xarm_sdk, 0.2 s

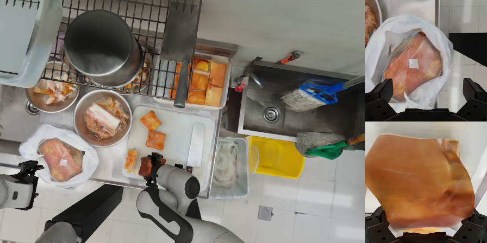R 395 -44 86, 1 58 -81, -100 1 0, 80. L 323 297 309, -4 -1 -100, -100 0 4, 85. Camera 562 -169 1118, 6 0 -100, 16 -99 1
right.set_servo_cartesian([394.6, -43.7, 85.7, 179.9, 35.8, -90.9])
right.set_gripper_position(797)
left.set_servo_cartesian([323.2, 296.8, 309.0, 177.7, -0.8, -89.7])
left.set_gripper_position(849)

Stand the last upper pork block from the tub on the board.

right.set_servo_cartesian([394.1, -40.7, 87.5, 179.8, 36.0, -91.2])
right.set_gripper_position(796)
